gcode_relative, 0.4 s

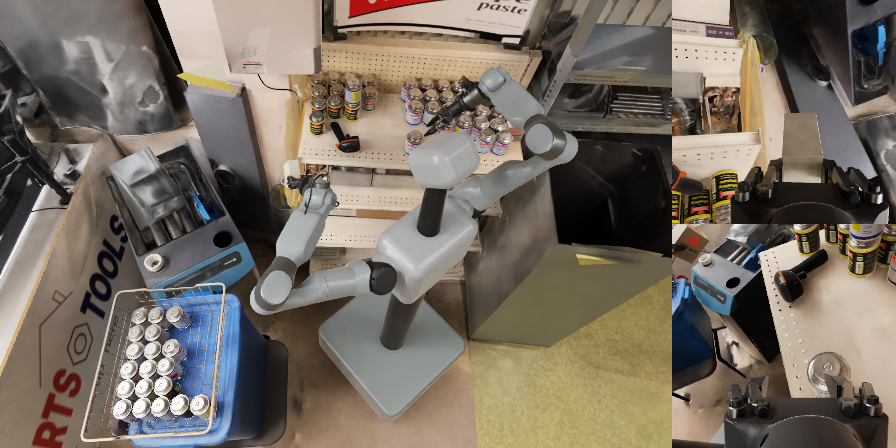R 321 -351 171, 40 47 -79, 53 -82 -22, 65. L 505 150 122, 78 -19 -60, 41 87 26, 39. Camera -381 694 1503, 39 -33 -86, -65 -76 0

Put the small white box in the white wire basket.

T1 G91 G1 X-19.9 Y-51.6 Z-5.4 A-8.0 B2.3 C1.0 S63.9
T2 G91 G1 X10.4 Y50.3 Z-11.0 A3.1 B5.5 C11.2 S0.0
